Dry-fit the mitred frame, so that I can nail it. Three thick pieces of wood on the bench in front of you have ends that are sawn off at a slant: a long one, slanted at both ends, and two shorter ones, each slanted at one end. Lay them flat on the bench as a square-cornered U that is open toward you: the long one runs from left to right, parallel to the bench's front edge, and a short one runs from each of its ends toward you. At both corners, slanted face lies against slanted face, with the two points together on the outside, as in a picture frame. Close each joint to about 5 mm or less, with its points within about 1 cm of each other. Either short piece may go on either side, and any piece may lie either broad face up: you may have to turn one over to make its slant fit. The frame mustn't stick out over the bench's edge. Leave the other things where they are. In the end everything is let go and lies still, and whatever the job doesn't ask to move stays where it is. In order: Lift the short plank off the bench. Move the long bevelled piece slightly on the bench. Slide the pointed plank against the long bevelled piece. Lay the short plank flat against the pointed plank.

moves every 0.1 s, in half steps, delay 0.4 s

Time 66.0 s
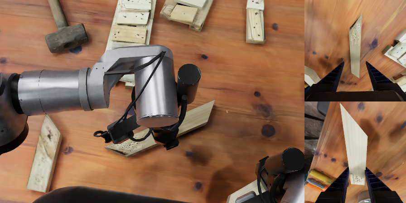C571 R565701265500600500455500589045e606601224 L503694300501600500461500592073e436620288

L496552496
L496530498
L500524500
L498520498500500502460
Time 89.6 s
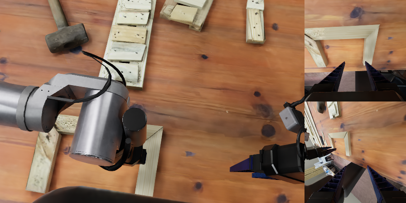C571 R544672271441581507580559489068e608586216 L476689280500600499599500483068e411614288

L480492500e482478498
L476492500e478476496
L474492504
L480494500
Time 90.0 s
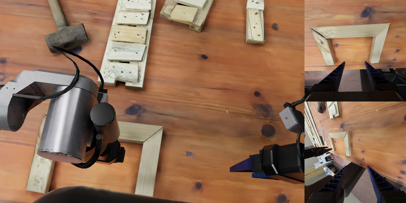C571 R544672271441581507580559489068e608586216 L466686281499600500599500483068e402610286

L484496500
L486496499
L488496499
L490496501
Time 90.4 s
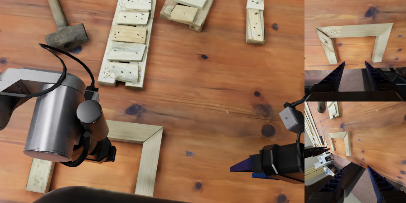C571 R544672271441581507580559489068e608586216 L461685281500600500599500483068e398607285

L490496501
L490496501
L494498499
hold
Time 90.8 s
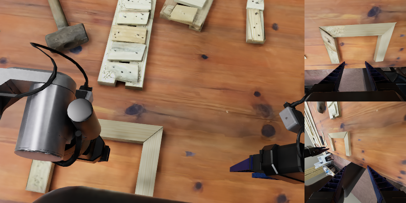C571 R544672271441581507580559489068e608586216 L459684281500600499599500483068e396606283

hold
hold
hold
hold
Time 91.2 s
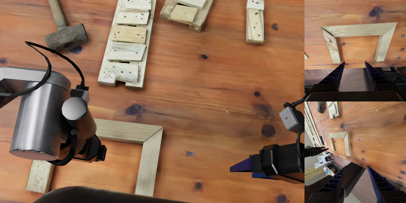C571 R544672271441581507580559489068e608586216 L458684281500600499599500483068e394605283

hold
hold
hold
hold
